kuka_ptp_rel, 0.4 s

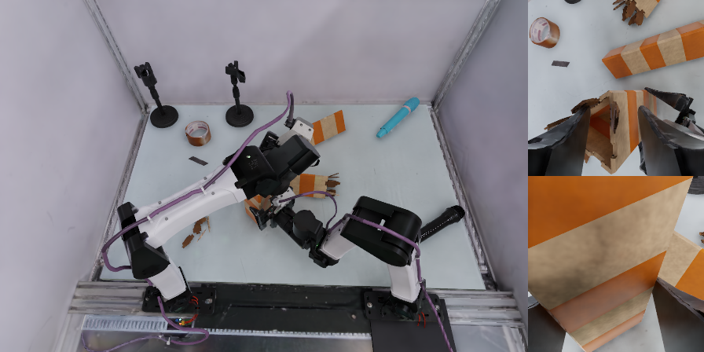R joints 61 112 35 76 17 1, 271 80 100, 72 69 -2, 69 -72 0, 73. L joints -59 94 100 -62 -45 -16, 277 52 291, 81 0 -58, -28 -87 -39, 44. Camera -184 21 963, 53 6 -85, 4 -100 -4

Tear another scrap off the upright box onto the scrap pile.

R: PTP_REL {A1 0.00, A2 0.10, A3 -0.01, A4 0.10, A5 0.00, A6 0.00}
R: GRIP(66.9)
L: PTP_REL {A1 -0.06, A2 0.10, A3 0.04, A4 0.01, A5 0.01, A6 -0.08}
L: GRIP(44.1)
